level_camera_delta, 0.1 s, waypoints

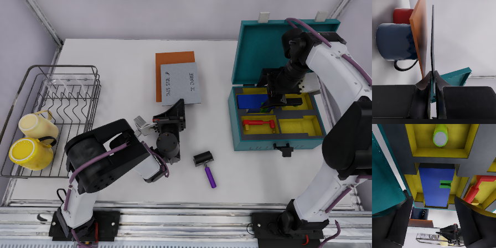R 258 607 390, 0 100 9, 2 9 -100, 77. L -21 615 368, -6 -1 100, -2 -100 -2, 4. Camera 728, 0 90 43, 100 0 0

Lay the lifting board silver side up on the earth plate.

R500500500500500500501 L501499500500501499496
